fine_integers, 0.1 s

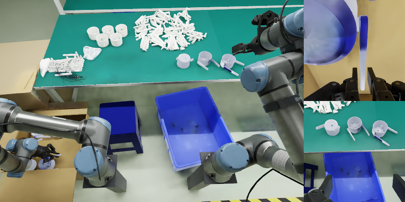R 378 -369 439, 52 0 -85, 0 -100 0, 87. L 182 725 -337, 2 -50 -87, 100 3 0, 17. Camera -192 38 1005, 52 -1 -86, -3 -100 -1
37762,-36870,43861,30236,-55,8515,8750,18237,72491,-33661,18935,19526,-5072,1663

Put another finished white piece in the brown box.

37765,-36874,43864,30235,-55,8515,8759,18247,72410,-33478,18923,19523,-5083,2133
